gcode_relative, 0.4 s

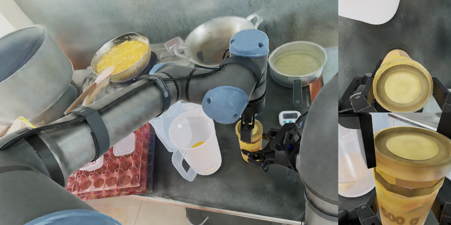R 398 61 78, 46 79 -41, 87 -50 0, 69. L 404 62 149, -2 7 -100, 100 -7 -3, 76. Camera -2 0 778, 55 39 -74, 23 -92 -31

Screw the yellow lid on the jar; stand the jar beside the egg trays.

T1 G91 G1 X0.0 Y0.0 Z0.0 A0.0 B0.0 C0.0 S55.3
T2 G91 G1 X-0.7 Y-0.6 Z-4.9 A0.0 B-0.6 C0.0 S60.2
